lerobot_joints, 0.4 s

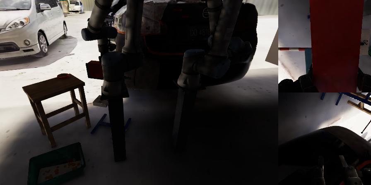R joints -154 -96 -144 -56 139 110, 174 -450 665, 55 59 -59, -11 75 65, 27. L joints -60 -82 -143 -45 89 145, 348 294 657, 1 -1 -100, -90 44 -2, 61. Camera -888 276 1096, 85 -18 -49, -20 -98 0
{"right_j1.pos": -154.3, "right_j2.pos": -95.9, "right_j3.pos": -143.7, "right_j4.pos": -56.5, "right_j5.pos": 138.9, "right_j6.pos": 110.1, "right_grip.pos": 31, "left_j1.pos": -60.2, "left_j2.pos": -82.1, "left_j3.pos": -142.6, "left_j4.pos": -44.9, "left_j5.pos": 88.8, "left_j6.pos": 145.4, "left_grip.pos": 70}

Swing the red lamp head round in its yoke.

{"right_j1.pos": -154.3, "right_j2.pos": -95.9, "right_j3.pos": -143.7, "right_j4.pos": -56.5, "right_j5.pos": 138.9, "right_j6.pos": 110.1, "right_grip.pos": 30, "left_j1.pos": -59.4, "left_j2.pos": -82.8, "left_j3.pos": -141.9, "left_j4.pos": -44.5, "left_j5.pos": 88.5, "left_j6.pos": 150.5, "left_grip.pos": 24}
